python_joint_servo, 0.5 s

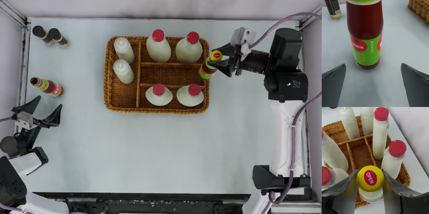R joints 2 131 141 -52 -64 -37, 528 -149 290, 32 90 -29, 94 -33 -1, 33. L joints 36 124 38 83 57 2, 415 431 54, 94 -35 -2, -35 -94 2, 85. Camera 302 1 1008, 11 0 -99, 1 -100 0
right.servo_j([0.031, 2.281, 2.466, -0.902, -1.108, -0.645])
right.gripper.move(0.033)
left.servo_j([0.626, 2.164, 0.655, 1.456, 0.987, 0.029])
left.gripper.move(0.085)

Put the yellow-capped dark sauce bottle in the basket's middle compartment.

right.servo_j([0.031, 2.283, 2.462, -0.913, -1.096, -0.656])
right.gripper.move(0.020)
left.servo_j([0.627, 2.166, 0.658, 1.457, 0.970, 0.027])
